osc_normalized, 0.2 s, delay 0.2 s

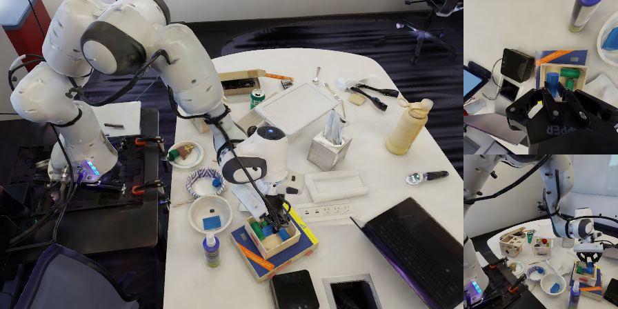R 546 -307 159, 4 -28 -96, -36 89 -27, 29. Camera 353 -753 1087, 9 62 -78, 99 -14 0

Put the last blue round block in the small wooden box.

[-0.003, -0.015, -0.114, 0.000, 0.000, 0.000, 0.98]
